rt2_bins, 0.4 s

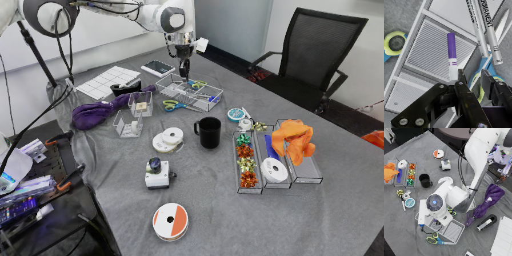R 744 38 110, -9 -11 -99, -70 -70 14, 26. Camera 269 -715 621, 40 62 -68, 81 -58 -5

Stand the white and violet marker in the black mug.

0 133 129 122 131 129 136 180
